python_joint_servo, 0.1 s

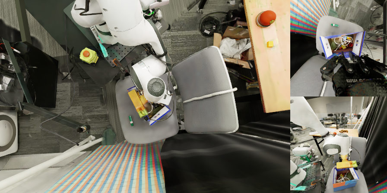R joints 17 10 -25 -144 2 154 -86, 464 -78 -45, 1 -6 -100, -97 24 -2, 27. Camera 508 -150 942, -7 6 -100, 65 76 0
arm.servo_j([0.294, 0.166, -0.429, -2.511, 0.031, 2.681, -1.507])
arm.gripper.move(0.027)

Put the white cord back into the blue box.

arm.servo_j([0.300, 0.149, -0.442, -2.514, -0.005, 2.652, -1.468])
arm.gripper.move(0.026)
